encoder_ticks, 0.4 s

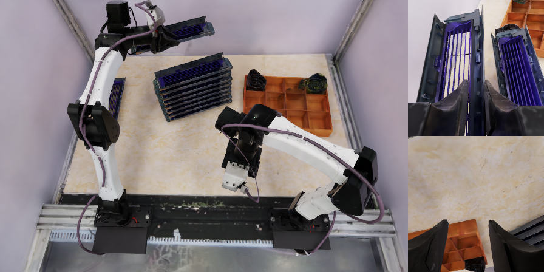R joints 56 80 77 -83 -7 -108, 154 -105 184, -9 13 -99, 28 95 10, 50. L joints -6 122 129 -33 61 38, 529 113 330, 34 -92 -21, -93 -29 -24, 18. Camera -184 -40 956, 48 6 -88, 3 -100 -6
2685,2961,2922,1101,1969,819,50,1981,3436,3511,1677,2741,2482,18

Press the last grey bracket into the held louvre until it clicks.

2685,2961,2922,1101,1969,819,50,1983,3443,3495,1661,2699,2465,0
